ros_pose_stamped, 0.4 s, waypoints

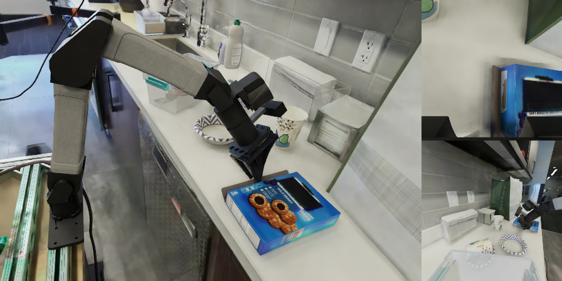R 428 -113 28, 56 -26 -79, 8 -93 36, 28. Camera 111 -522 463, 35 75 -56, 92 -37 9
pose: {position: {x: 0.4282, y: -0.1133, z: 0.0276}, orientation: {x: 0.941, y: 0.092, z: 0.280, w: 0.166}}
gripper: {position: 0.0281}

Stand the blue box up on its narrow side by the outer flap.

pose: {position: {x: 0.4295, y: -0.1222, z: 0.0285}, orientation: {x: 0.939, y: 0.091, z: 0.285, w: 0.167}}
gripper: {position: 0.0000}
